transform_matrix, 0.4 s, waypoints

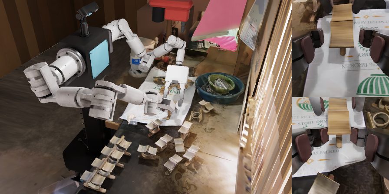R 498 119 95, 6 67 -74, 100 -9 0, 57. L 500 201 93, 6 -70 -71, -100 0 -8, 101. Camera 826 -1243 1161, -28 78 -56, 94 34 0
right matrix: 0.072 0.996 0.059 0.498 0.737 -0.093 0.670 0.119 0.672 -0.005 -0.740 0.095; gripper: 0.057
left matrix: -0.057 -0.996 0.062 0.500 -0.715 -0.002 -0.699 0.201 0.697 -0.084 -0.712 0.093; gripper: 0.101

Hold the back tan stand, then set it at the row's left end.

right matrix: 0.076 0.996 0.053 0.497 0.738 -0.092 0.668 0.121 0.670 -0.012 -0.742 0.093; gripper: 0.026
left matrix: -0.057 -0.996 0.062 0.498 -0.715 -0.003 -0.699 0.217 0.697 -0.084 -0.712 0.113
